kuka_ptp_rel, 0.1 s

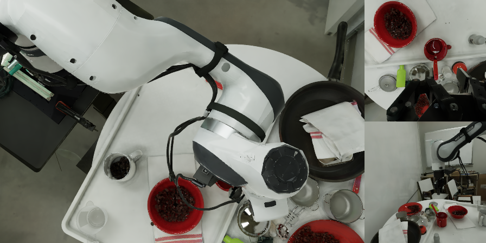R joints -7 26 8 -97 -4 121 0, 661 0 276, -1 0 -100, -4 100 0, 45. Camera 561 -108 1120, -10 15 -98, 82 57 0

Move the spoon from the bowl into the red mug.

END
